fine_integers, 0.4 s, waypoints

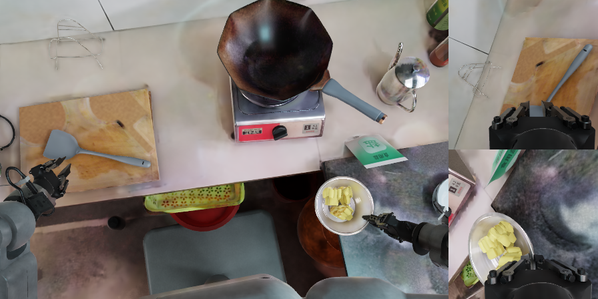R 154 -457 86, 38 38 -84, -60 -59 -54, 8. L 433 306 207, 62 -17 -77, -77 -31 -55, 22. Camera 144 -54 1194, 24 -5 -97, -19 -98 0
15356,-45713,8555,-24009,10011,-2867,813,43257,30592,20678,-21711,16632,-9182,2208

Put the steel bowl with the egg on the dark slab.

11298,-56237,7275,-24321,9430,-2693,0,43260,30595,20687,-21715,16643,-9179,2274
